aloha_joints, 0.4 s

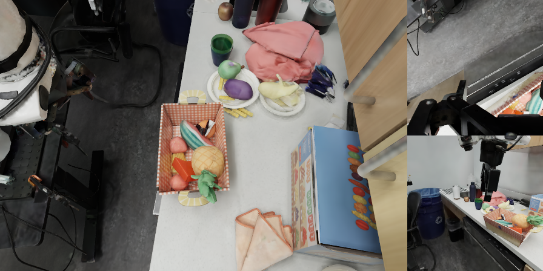R joints -6 -18 -11 -125 5 103 21, 429 -109 289, -2 17 -99, 62 77 12, 88. Camera 654 -410 749, 6 45 -89, 100 -8 2
[-0.108, -0.319, -0.197, -2.180, 0.083, 1.795, 0.374, 1.00]

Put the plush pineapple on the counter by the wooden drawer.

[-0.126, -0.150, -0.179, -2.040, 0.101, 1.876, 0.619, 1.00]
